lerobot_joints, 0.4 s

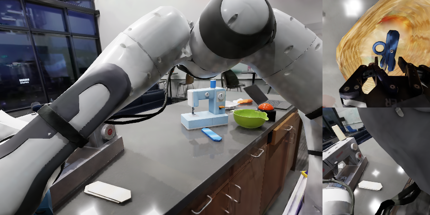R joints 35 45 25 -87 -17 136 -25, 413 623 24, 0 17 -99, -100 3 0, 53. Camera 31 491 414, 74 -63 -25, -66 -75 -7
{"j1.pos": 35.0, "j2.pos": 45.0, "j3.pos": 24.9, "j4.pos": -86.9, "j5.pos": -17.1, "j6.pos": 135.9, "j7.pos": -25.3, "grip.pos": 61}

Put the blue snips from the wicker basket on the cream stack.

{"j1.pos": 35.4, "j2.pos": 46.4, "j3.pos": 24.9, "j4.pos": -85.2, "j5.pos": -17.4, "j6.pos": 136.1, "j7.pos": -25.8, "grip.pos": 0}
